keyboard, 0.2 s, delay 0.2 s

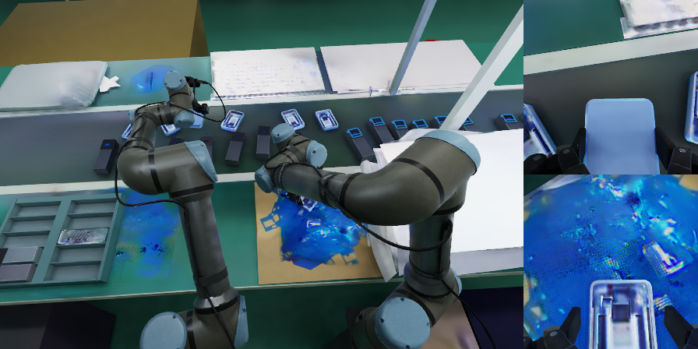R 153 1006 588, 34 91 -26, -60 0 -80, 88. L -318 979 1013, 4 91 42, 99 0 -11, 74. Camera 1047, -2 82 57, 100 2 0

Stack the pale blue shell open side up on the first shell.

L> x40
